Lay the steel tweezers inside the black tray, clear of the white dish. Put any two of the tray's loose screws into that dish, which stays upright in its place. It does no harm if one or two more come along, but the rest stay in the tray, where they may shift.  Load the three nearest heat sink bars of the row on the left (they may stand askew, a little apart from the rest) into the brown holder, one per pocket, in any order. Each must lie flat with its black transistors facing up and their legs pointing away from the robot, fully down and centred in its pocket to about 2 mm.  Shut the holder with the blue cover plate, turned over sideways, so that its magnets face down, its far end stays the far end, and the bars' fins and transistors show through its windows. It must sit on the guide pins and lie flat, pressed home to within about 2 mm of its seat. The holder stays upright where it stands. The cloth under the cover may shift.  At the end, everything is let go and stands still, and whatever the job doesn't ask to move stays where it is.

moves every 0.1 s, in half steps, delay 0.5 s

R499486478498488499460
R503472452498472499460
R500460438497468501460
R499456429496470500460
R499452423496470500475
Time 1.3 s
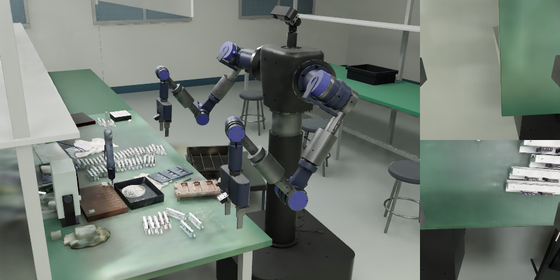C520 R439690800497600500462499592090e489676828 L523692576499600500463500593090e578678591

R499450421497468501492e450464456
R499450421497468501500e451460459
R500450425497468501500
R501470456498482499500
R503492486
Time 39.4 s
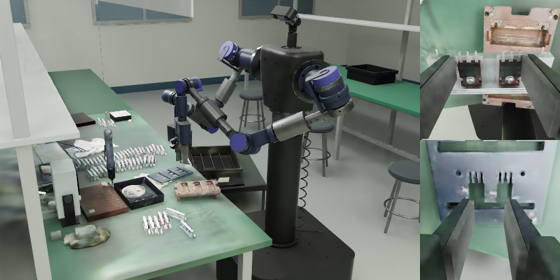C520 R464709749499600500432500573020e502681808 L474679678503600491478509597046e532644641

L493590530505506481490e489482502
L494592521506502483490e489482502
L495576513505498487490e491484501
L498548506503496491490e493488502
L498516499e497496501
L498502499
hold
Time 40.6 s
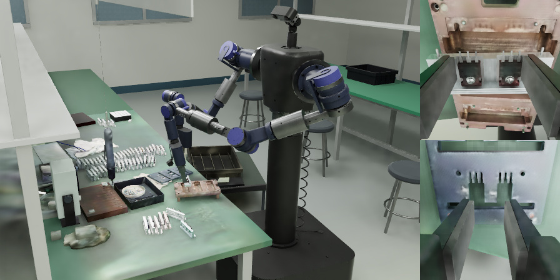C520 R464709749499600500432500573020e502681808 L473704685521598496482507598046e530640642

L494514500500502506490e507510498
hold
hold
hold
hold
L500504500
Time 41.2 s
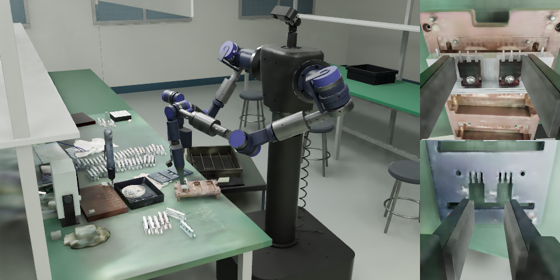C520 R464709749499600500432500573020e502681808 L471707686513599495484507598046e531642642

L501508498
L503508499
L503510499e494494483
L502506501e491490479
L503504503
L502504501502498501490
L503504499504498501490
L501504498508500501490e496504464
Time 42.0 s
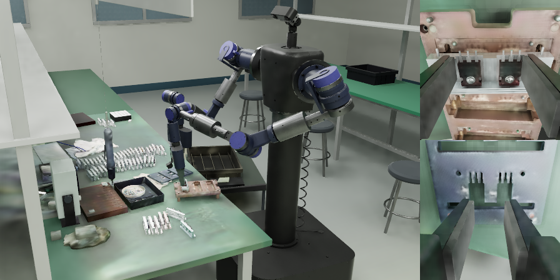C520 R464709749499600500432500573020e502681808 L471709686513599495484507598046e532643641

L501506498512500502490e497504456
L501504496506500502490
L507502498
L506500500
L502504501
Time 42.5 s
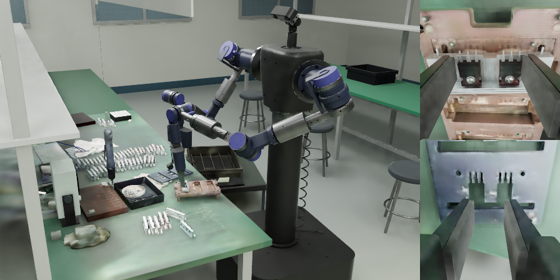C520 R464709749499600500432500573020e502681808 L471710686512599497484505599046e531643637

L500506500e491488484
L503504499501500498490e490486481
L501504496
L500504500
L500504500501500498490
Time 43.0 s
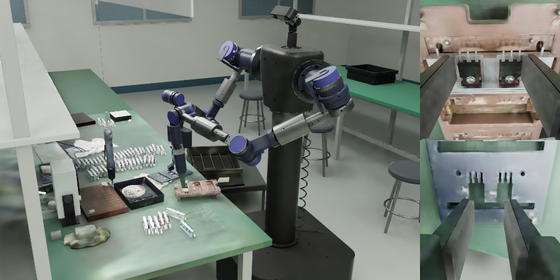C520 R464709749499600500432500573020e502681808 L472711686511599502483500599046e531644632

L500504500501500496490
L498504499502500494490e488480498
Le488480493
L498500499501500498490
L500504500500500496490
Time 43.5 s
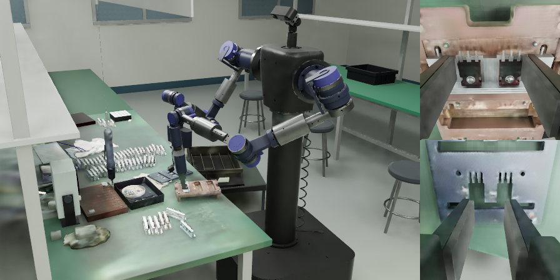C520 R464709749499600500432500573020e502681808 L472712686512599502483500599046e530643630

L498504499500500494490
hold
hold
hold
hold
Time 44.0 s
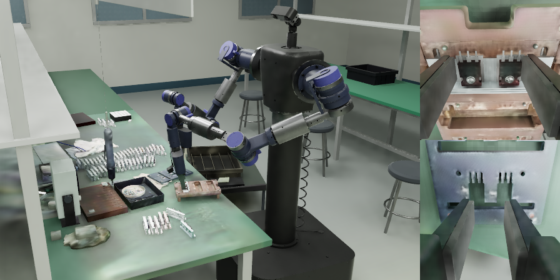C520 R464709749499600500432500573020e502681808 L472713686515599503483500599046e528640630

L500498500500500500514
L499496502500500500505
L499494502500500500504
L500492500
L498480499e491484484
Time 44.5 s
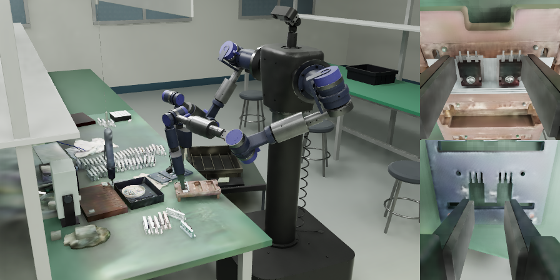C520 R464709749499600500432500573020e502681808 L472713686518598503483500599046e527638632

L498466499e485478482
L495434496
L492408497
L499432480494498515500
L509462465490494528500
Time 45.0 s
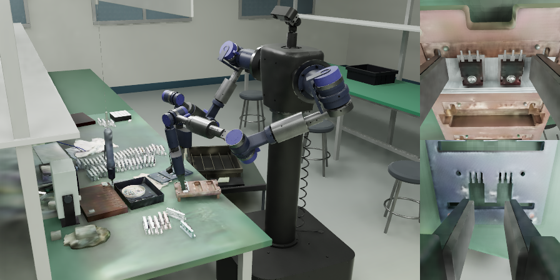C520 R464709749499600500432500573020e502681808 L472712686518598503483500599058e527638631

L515470452489494530500
L516466444489494530500e515520425
L518462439489494530500e514514426
L518460434489492530500
L518458434489492530500
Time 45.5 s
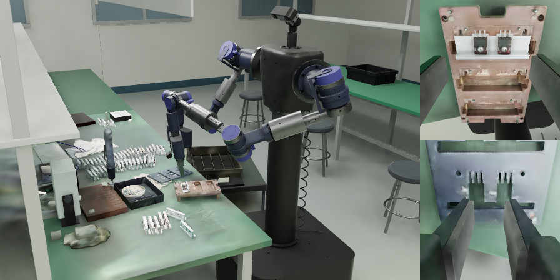C520 R464709749499600500432500573020e502681808 L471695684510600501482501598058e524633624

L521456433489494530500
L520458435489492530500
L517458436489492530500
L509476465492496516500
L503494491
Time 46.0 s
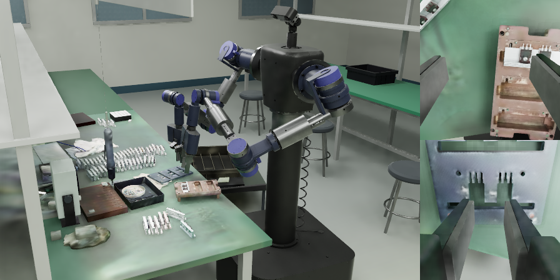C520 R464709749499600500432500573020e502681808 L476685668481598490474505596058e529638605

Le503508503
Le506508502
hold
L498506495499498502500e504504495
L493518478495492507500e510512491
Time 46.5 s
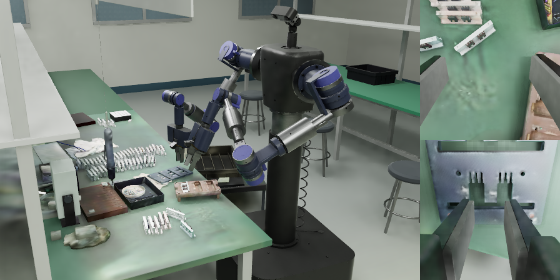C520 R464709749499600500432500573020e502681808 L480676654462590480467507594058e532640595

L488536457491484514500e519518484
L487552438487480519500e528526476
L488560423483478523500e534532472
L493566416479478528500e541534470
L502568415477480532500e546536468
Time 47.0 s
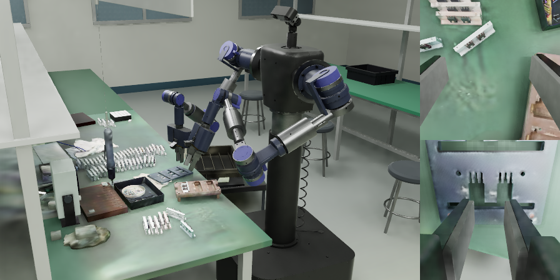C520 R464709749499600500432500573020e502681808 L479677654461589478466508594058e533641595

L511566419479486535500e552536464
L521562427479492535500e557536461
L531558439481498534500e558534464
L540554455486506531500e558530464
L545546470490510528500e556524465
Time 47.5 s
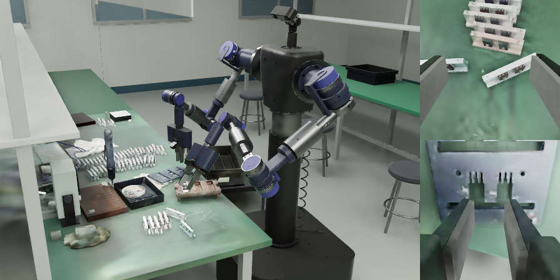C520 R464709749499600500432500573020e502681808 L476691635448574457446510583058e542648588

L547540481492512523500e548520473
L545534489494512517500e543516477
L536524494496510511500e532512482
L522512499498508506500e519506490
L508504501e508502496
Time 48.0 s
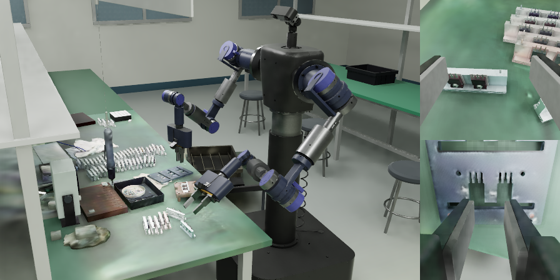C520 R464709749499600500432500573020e502681808 L483707619430547446441504581058e556657578

hold
hold
hold
hold
hold
